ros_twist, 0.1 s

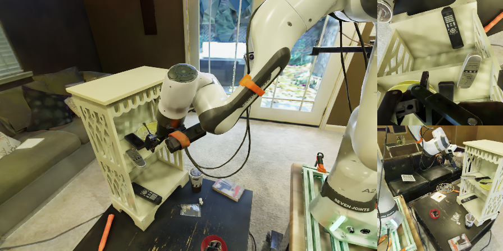R 603 110 547, 42 -19 -89, 40 92 -1, 85. Camera 250 559 968, 40 -76 -52, -90 -44 -4

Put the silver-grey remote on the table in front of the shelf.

twist: {linear: {x: 0.099, y: 0.048, z: -0.082}, angular: {x: -0.03, y: -0.11, z: -0.04}}
gripper: {position: 0.085}
